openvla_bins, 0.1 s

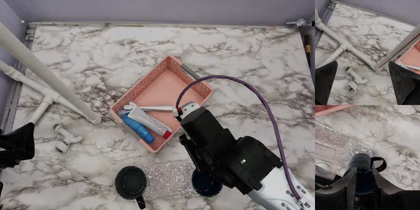R 112 131 600, -18 2 98, 85 -50 17, 25. L -333 57 494, -4 -85 52, 96 -18 -22, 86. Camera 756, 0 -34 -94

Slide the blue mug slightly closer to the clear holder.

135 134 128 128 129 130 74 128 128 128 128 128 128 255
